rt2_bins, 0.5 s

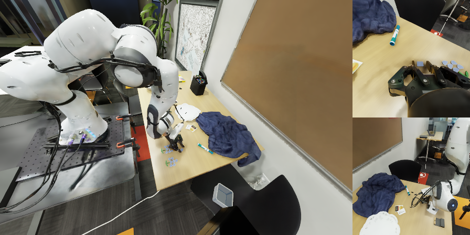R 498 -199 14, 46 -59 -67, -79 -62 0, 44. Camera 250 -507 754, 33 61 -73, 92 -37 10

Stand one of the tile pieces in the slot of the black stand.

0 128 128 128 128 128 128 255
